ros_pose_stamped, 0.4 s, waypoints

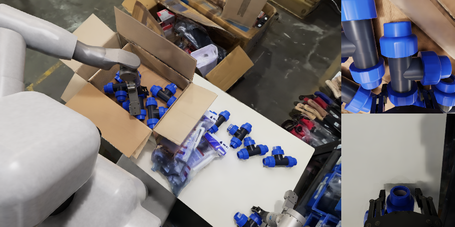R 219 -568 37, 0 0 -100, -23 -97 0, 56. L 387 157 186, 2 1 -100, -60 80 -1, 55. Camera 108 -176 1058, 30 18 -94, 50 -86 0
right_pose: {position: {x: 0.2193, y: -0.5679, z: 0.0367}, orientation: {x: 0.993, y: -0.117, z: 0.000, w: 0.000}}
right_gripper: {position: 0.0558}
left_pose: {position: {x: 0.3871, y: 0.1574, z: 0.1862}, orientation: {x: -0.318, y: 0.948, z: 0.001, w: 0.013}}
left_gripper: {position: 0.0549}

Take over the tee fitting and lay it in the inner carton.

right_pose: {position: {x: 0.2205, y: -0.5676, z: 0.0323}, orientation: {x: 0.993, y: -0.118, z: 0.001, w: 0.001}}
right_gripper: {position: 0.0000}
left_pose: {position: {x: 0.3872, y: 0.1572, z: 0.1818}, orientation: {x: -0.319, y: 0.948, z: 0.002, w: 0.012}}
left_gripper: {position: 0.0699}
